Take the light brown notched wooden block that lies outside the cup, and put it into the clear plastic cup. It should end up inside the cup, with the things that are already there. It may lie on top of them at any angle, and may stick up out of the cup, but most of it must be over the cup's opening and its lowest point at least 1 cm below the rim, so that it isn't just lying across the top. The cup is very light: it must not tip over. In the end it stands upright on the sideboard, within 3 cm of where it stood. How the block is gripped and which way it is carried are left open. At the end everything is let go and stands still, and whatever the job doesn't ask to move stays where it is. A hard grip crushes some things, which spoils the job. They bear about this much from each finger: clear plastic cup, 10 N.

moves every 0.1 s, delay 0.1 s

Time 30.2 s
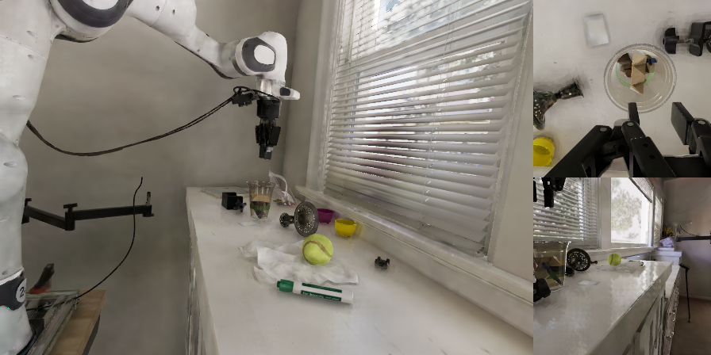C507 R500515477501600502460499592041e411446394

R501495498498500502540
R501498498498500502532
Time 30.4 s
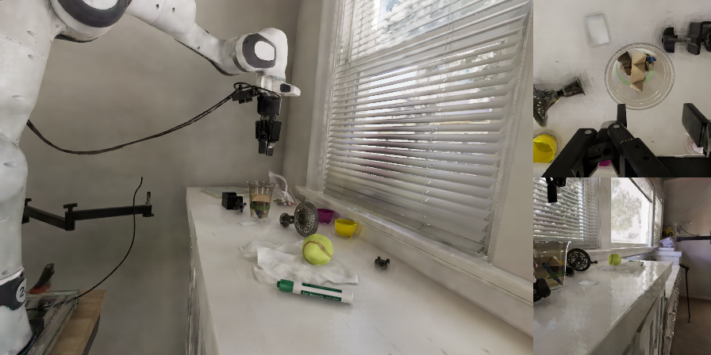C507 R501513477502600502460499592060e411446394

R501499498498500502523
R501499498498500502514
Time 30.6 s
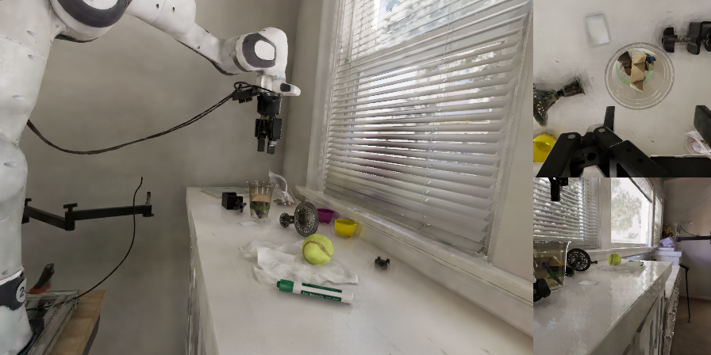C507 R501513477502600502460499592079e411446394

R500499498498500502500
hold
